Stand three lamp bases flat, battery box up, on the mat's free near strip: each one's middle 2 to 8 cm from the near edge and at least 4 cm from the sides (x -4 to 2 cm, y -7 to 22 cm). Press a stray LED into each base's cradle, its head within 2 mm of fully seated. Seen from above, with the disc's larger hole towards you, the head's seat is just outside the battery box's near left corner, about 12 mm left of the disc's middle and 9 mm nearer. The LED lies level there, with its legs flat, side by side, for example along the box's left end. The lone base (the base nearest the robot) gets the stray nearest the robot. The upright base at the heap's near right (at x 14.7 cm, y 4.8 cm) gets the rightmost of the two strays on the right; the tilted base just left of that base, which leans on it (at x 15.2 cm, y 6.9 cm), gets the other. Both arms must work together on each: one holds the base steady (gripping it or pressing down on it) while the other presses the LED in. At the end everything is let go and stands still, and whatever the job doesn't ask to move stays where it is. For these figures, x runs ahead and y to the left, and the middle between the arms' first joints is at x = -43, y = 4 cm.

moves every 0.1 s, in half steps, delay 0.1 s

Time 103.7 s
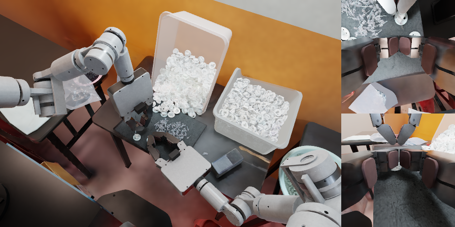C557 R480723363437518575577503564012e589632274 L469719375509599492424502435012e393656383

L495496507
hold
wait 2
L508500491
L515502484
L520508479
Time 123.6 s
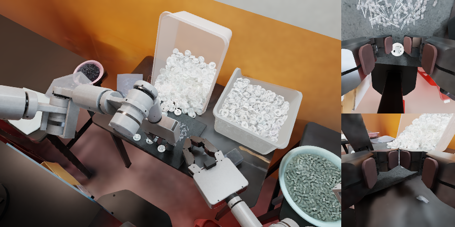C557 R519717356457523587590502544012e605620255 L493725355507599513587500452032e414653364

L502494500
hold
hold
L499486504498488502480
L499470508498476502480
L500460524500468502500
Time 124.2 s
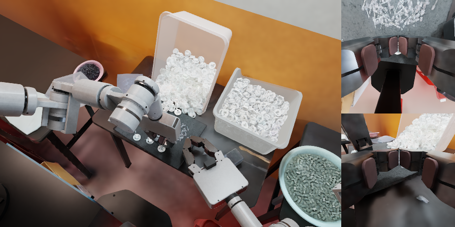C557 R519717356457523587590502544012e605620255 L493721356506599512592500460007e416647367

L500460536498462502500
L500466547491460503500
L497476550486460501500
L497492542484462501500
L498506534484466501500
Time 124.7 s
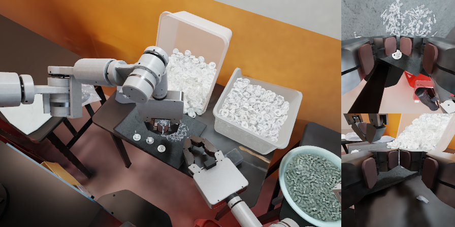C557 R519717356457523587590502544012e605620255 L492714366500600503600500495013e417636372

L498514522492482501500
L498520512
L499516506
L500514500
L500508500
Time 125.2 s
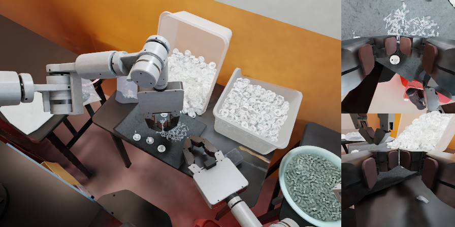C557 R519717356457523587590502544012e605621254 L492718369500600499600500504012e415637373

L500502500
hold
hold
R501496504500516500500
R501490508500532500500
R499492508497546504500
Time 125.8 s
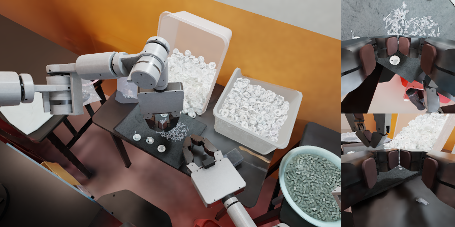C557 R519716358467522592594501533012e601631253 L492718369500600499600500504012e415637373

R498496514497558504500
R491502515499560506500
R485506514499558506500
R483508515489550504500
R484508520481542505500
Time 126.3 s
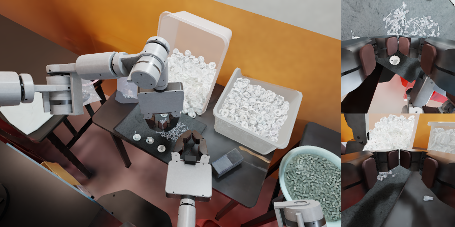C557 R521716363521525595598500479012e581666255 L492718369500600499600500504012e415637373

R489504518469526503500
R487504514459510505500
R494502511473504505500
R496502509485502503500
R499512504492502501500e481526478
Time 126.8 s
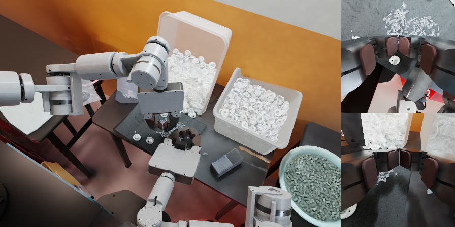C557 R521719365532550581594494467012e565674263 L492718369500600499600500504012e415637373

R499510504e483538460
R501518496
R500510498
R500504498
Re497510485
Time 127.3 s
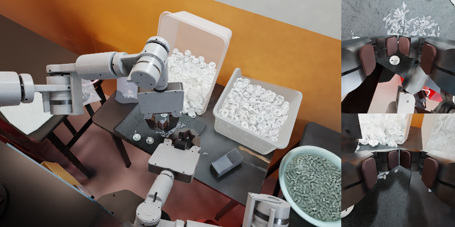C557 R520719366532550581594494466012e562678259 L492718369500600499600500504012e415637373

Re496510487
hold
hold
hold
hold
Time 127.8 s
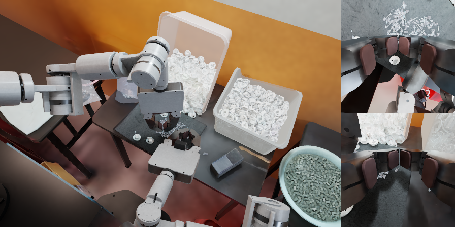C557 R520720366532550580594494466012e563679257 L492718369500600499600500504012e415637373

R509504504
R519506505
R524516504
R520528504e510514465
R512524502e500518465
R507520497
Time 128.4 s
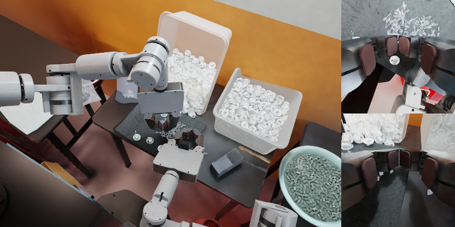C557 R524724367532550581594494466012e565679254 L492718369500600499600500504012e415637373

R502512498
R502510498
R500508500
R500506500e493512482
R495502493502490498500e522502467
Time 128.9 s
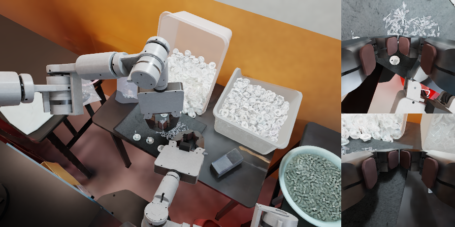C557 R525726368532549581594494466012e568679250 L492718369500600499600500504012e415637373

R493504484502482498500
R494504477502476498500
R492502474504472499500
R495504473504472499500
R495504473505472497500
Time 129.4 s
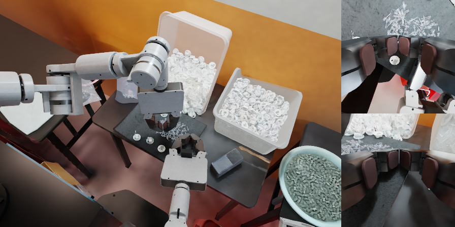C557 R520726362512546588599495489012e583672240 L492718369500600499600500504012e415637373

R496502475505474497500e573428476
R500502480502478498500e561430487
R504498491501488496500
R509492497
R500486500
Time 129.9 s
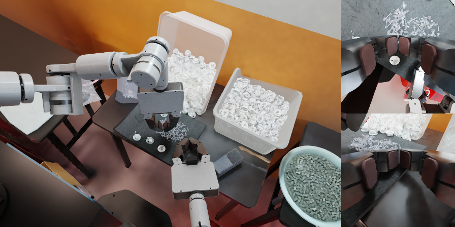C557 R519726359499544590600494504012e595660236 L492718369500600499600500504012e415637373

R498482500e507472542
R496466499508508499500e488498545
R489448502518512499500e462546518
R478466488526522503500
R471474483535532500500
